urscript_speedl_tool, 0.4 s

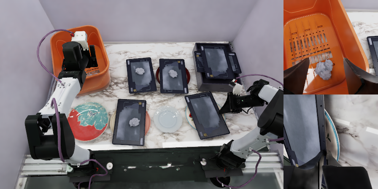R 419 814 362, -53 80 28, 85 51 16, 8. L -261 629 563, -4 36 93, 100 0 5, 65. Camera 851, 0 87 49, 100 0 0

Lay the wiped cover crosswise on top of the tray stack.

speedl(in_tool([0.000, 0.000, 0.000, 0.00, 0.00, 0.00]), a=5) # right
rq_move(255) # right
speedl(in_tool([0.000, 0.000, 0.000, 0.00, 0.00, 0.00]), a=5) # left
rq_move(66) # left
